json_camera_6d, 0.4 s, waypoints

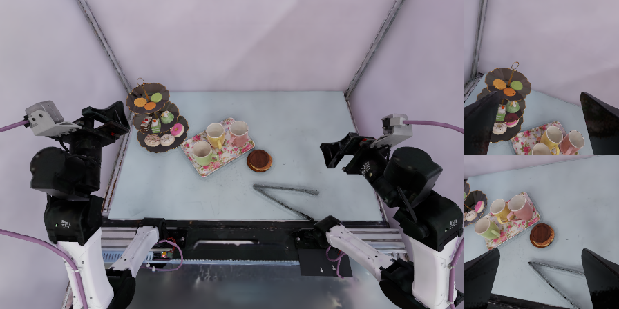R 279 -21 612, -20 -68 70, 95 3 31, 84. L -306 -102 555, -16 -92 35, 92 -27 -29, 84. Camera 951, -2 -51 -86
{"right": {"position": [0.279, -0.021, 0.612], "rotation": [0.235, -0.729, -0.643, 0.950, 0.033, 0.310], "gripper": 0.084}, "left": {"position": [-0.306, -0.102, 0.555], "rotation": [-0.360, -0.274, -0.892, 0.919, -0.272, -0.287], "gripper": 0.084}}

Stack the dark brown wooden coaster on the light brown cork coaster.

{"right": {"position": [0.281, -0.020, 0.613], "rotation": [0.237, -0.732, -0.639, 0.953, 0.047, 0.299], "gripper": 0.084}, "left": {"position": [-0.310, -0.104, 0.538], "rotation": [-0.350, -0.216, -0.911, 0.920, -0.263, -0.291], "gripper": 0.084}}
